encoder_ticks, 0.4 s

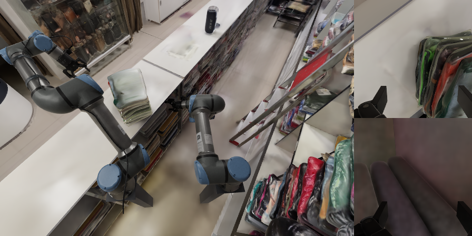R joints 89 -1 69 -194 -30 46, 731 41 75, 30 86 -40, -25 -34 -91, 88. L joints -52 -137 -36 -121 72 21, 672 566 544, -11 -49 -86, 38 -82 42, 88. Camera -197 1 1326, 53 -3 -85, -7 -100 0
3060,2035,2838,-158,1711,2569,88,1462,486,1638,671,2864,2283,88

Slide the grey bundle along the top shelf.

3082,2058,2769,-129,1701,2595,88,1462,486,1638,671,2864,2283,88
